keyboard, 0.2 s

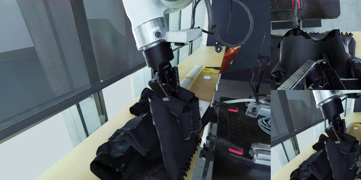R 92 197 334, 26 95 -19, -57 -1 -82, 32. Camera 444, -4 41 91, 100 9 0

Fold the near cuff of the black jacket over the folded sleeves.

> a12 f2 w8 k1 l2 x32
